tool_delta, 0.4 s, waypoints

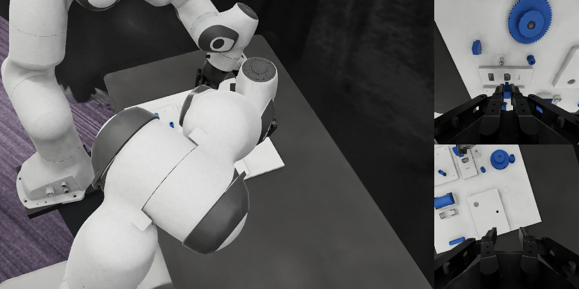R 78 980 743, -1 98 21, 100 0 8, 40. L -58 1067 956, -42 89 -16, 37 0 -93, 11. Camera 1140, 0 80 59, 100 0 0

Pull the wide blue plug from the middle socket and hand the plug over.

R499500500500500500499 L510556450469496451489
